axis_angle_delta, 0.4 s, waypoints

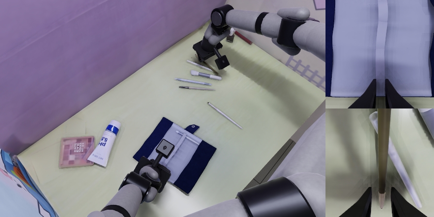R 504 -357 18, 17 -4 -99, 20 98 0, 22. L 302 107 24, 9 -50 -86, -99 -17 0, 10. Camera 103 303 889, 35 -37 -86, -72 -69 0

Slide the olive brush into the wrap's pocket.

right position: 0.1 0.0 -0.7; rotation: -0.63 -0.66 0.40 0.8; gripper: 2.2
left rotation: 0.61 0.77 -0.20 0.7; gripper: 0.0
